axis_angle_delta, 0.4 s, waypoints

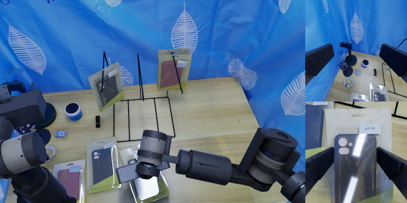R 370 45 58, 37 11 -92, 29 -96 1, 74. L 475 376 364, 86 31 -42, 34 -94 1, 86. Camera 78 4 867, 58 -1 -81, -1 -100 0

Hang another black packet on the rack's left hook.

right position: 0.9 0.7 0.9; rotation: 0.29 -0.84 0.46 6.4; gripper: 6.4
left position: 0.0 0.0 0.0; gripper: 8.6
